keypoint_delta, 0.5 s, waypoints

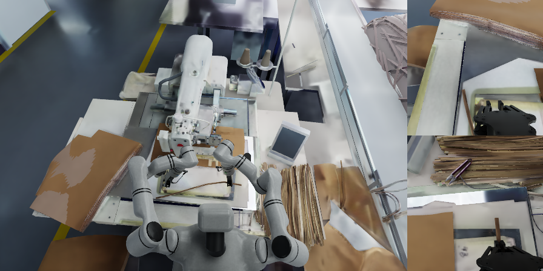R 158 1140 488, 18 98 -2, -14 0 -99, 7. L -189 1162 497, -41 91 1, 2 0 100, 21. Camera 1201, 1 82 57, 100 -1 0

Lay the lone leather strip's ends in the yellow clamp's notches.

R499526501510498493514498506 L512505470491497480501497490
